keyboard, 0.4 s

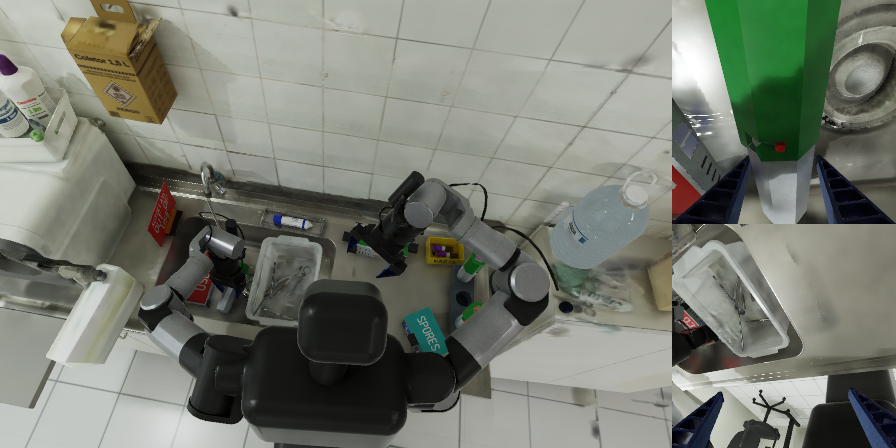R 89 1014 416, -41 91 -9, 76 29 -59, 103. L -352 1355 440, -6 97 -21, 95 0 -30, 56. Camera 1239, 1 88 47, 100 -1 0

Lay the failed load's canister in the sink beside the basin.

L> r19 w1
